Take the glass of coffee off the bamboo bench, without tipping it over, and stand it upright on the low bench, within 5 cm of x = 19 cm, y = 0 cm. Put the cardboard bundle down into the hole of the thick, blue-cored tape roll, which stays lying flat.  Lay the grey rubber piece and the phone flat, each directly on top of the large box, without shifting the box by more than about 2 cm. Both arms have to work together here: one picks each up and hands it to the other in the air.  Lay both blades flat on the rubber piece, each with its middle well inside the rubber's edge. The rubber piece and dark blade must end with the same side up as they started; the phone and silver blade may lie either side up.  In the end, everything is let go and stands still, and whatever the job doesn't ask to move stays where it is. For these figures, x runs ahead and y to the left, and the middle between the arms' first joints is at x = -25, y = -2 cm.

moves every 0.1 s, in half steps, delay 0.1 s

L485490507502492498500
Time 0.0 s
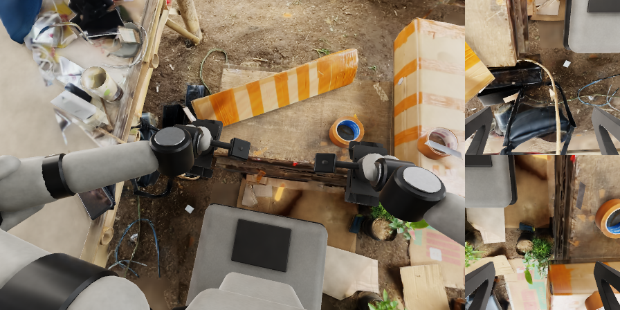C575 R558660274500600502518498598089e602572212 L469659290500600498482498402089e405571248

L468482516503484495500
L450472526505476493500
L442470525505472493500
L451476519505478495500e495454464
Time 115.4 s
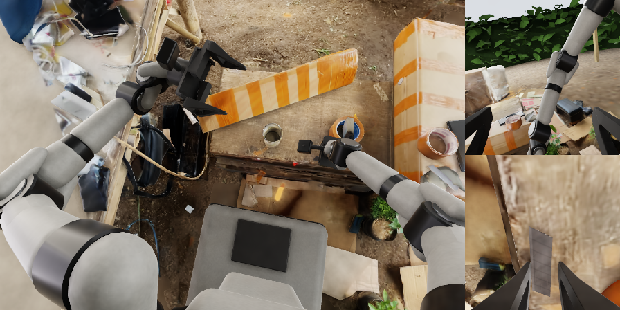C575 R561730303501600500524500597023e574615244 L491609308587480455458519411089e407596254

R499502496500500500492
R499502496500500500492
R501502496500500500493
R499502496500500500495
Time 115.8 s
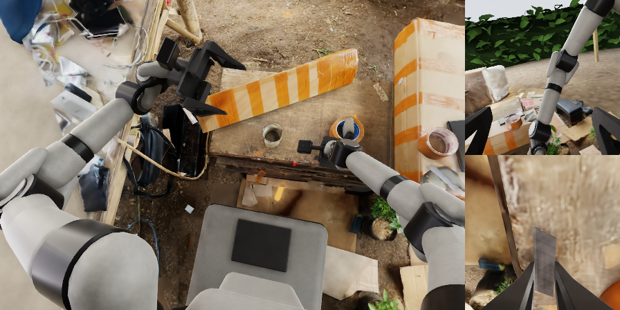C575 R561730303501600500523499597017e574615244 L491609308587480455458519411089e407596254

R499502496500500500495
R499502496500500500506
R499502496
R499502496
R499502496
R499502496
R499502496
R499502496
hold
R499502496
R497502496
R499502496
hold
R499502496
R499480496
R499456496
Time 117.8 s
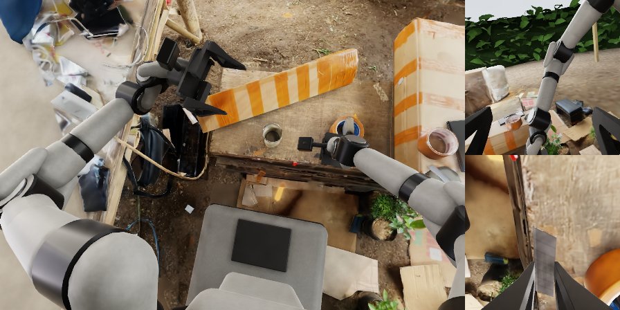C575 R560715302499600501522499597017e583605241 L491609308587480455458519411089e407596254

R582408473497516496500
R594418468499516496500
R597426464497518496500
R599430463497520496500
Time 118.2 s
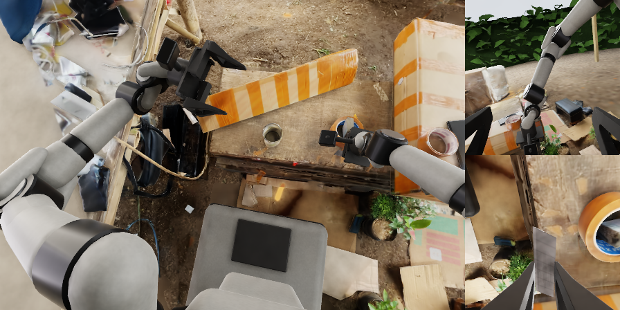C575 R573698297499600501531499595017e592590234 L491609308587480455458519411089e407596254

R595430462498520498500
R594432460498518500500
R585444464498518500500
R573454468500518500500
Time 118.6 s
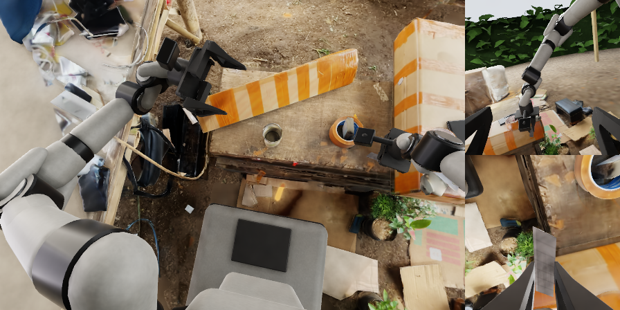C575 R591685291501600501542499591017e598579224 L491609308587480455458519411089e407596254

R560462471500514500500
R560466471498516502500
R568468471498520500500
R570472471500520500500
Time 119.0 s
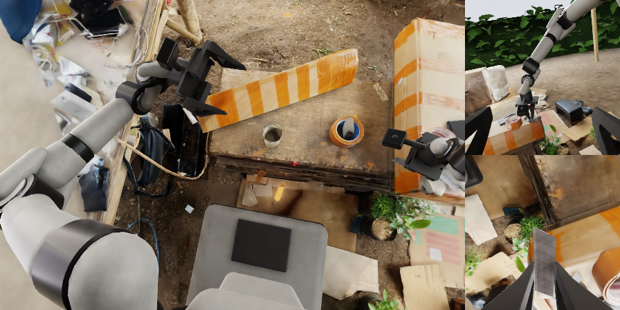C575 R603679285501600500552500586017e600573217 L491609308587480455458519411089e407596254

R575480466500522500500
R575488464500524500500
R573494464498524500500
R568510463498524502500
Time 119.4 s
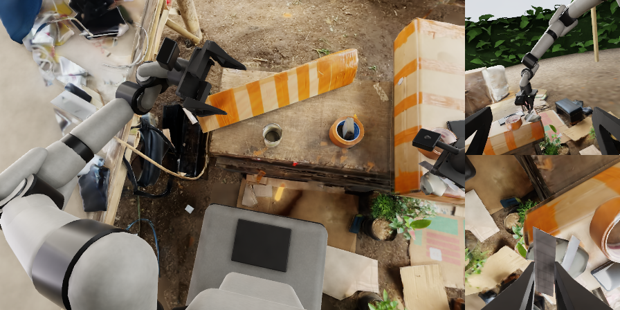C575 R617675280501600501563498578017e601570213 L491609308587480455458519411089e407596254

R566520463498524502500
R544518472498516500500
R527534481498510500500
R519550492500508502500
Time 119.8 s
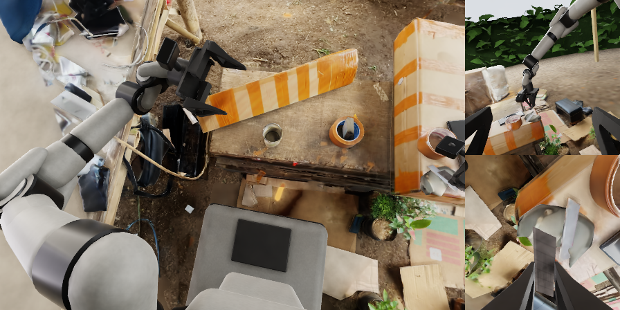C575 R628679274501600500572499569017e602572212 L491609308587480455458519411089e407596254

R513540492500506500500
R497542494
R494540503
R495540507
